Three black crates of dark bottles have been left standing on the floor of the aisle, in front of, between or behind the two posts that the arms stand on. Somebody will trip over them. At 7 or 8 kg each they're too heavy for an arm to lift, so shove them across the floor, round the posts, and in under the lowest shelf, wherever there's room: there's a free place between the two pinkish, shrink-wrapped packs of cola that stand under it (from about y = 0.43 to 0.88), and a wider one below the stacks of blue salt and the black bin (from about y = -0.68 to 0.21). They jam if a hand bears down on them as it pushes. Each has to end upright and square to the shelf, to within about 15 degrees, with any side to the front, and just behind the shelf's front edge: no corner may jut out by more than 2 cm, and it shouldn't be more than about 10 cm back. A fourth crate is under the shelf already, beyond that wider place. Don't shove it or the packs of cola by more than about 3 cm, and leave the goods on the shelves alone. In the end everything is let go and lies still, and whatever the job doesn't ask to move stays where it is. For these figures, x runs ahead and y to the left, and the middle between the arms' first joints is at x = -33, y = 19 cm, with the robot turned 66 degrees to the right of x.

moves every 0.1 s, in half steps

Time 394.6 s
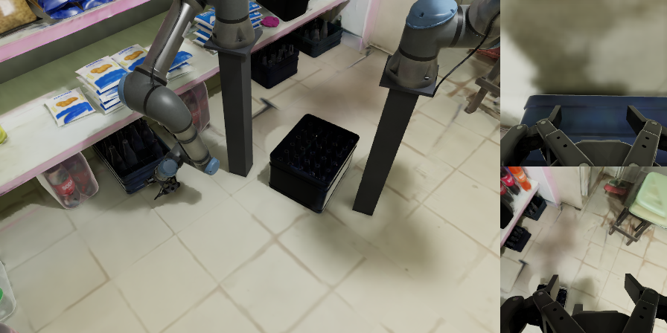C549 R671591593517590540593499463088 L379861548461579547422500437088

L497496522
L497496522
L495496519
L500500500
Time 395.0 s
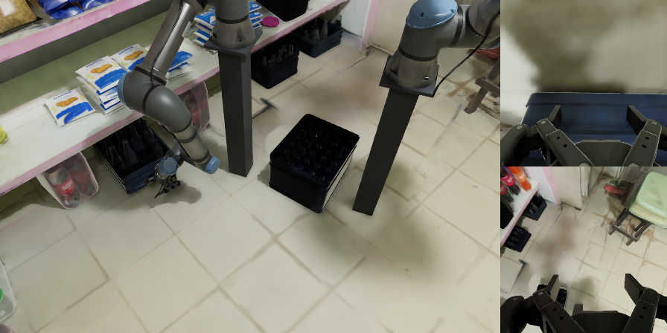C549 R671591593517590540593499463088 L379861550462580547422500437088

L500500500
L508504485
L502502488
L503502494
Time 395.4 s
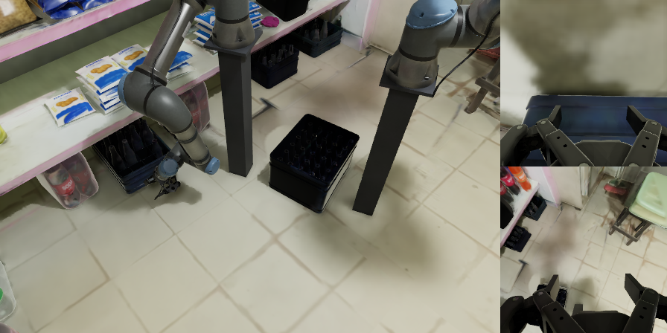C549 R671591593517590540593499463088 L379861548461579548423500437088

hold
L495508493
L488514486
L486516484
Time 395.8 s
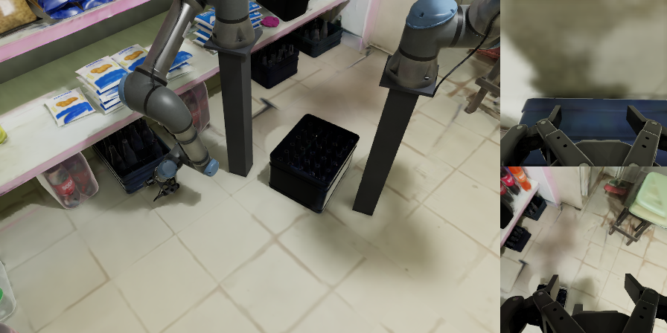C549 R671591593517590540593499463088 L378863546461579547422500437088

L492508501
L496500514
L496496524
L496496524
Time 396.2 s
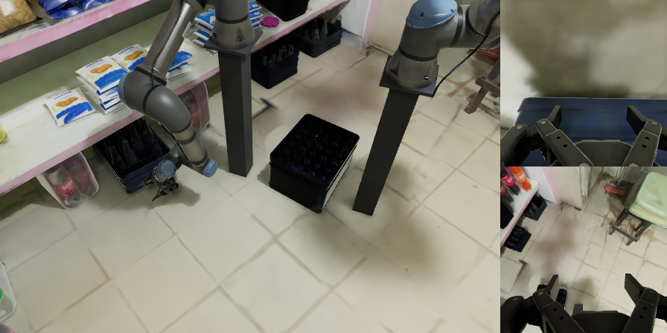C549 R671591593517590540593499463088 L377863548461579547422500437088

L497496522
L497496522
L496496524
L495494530
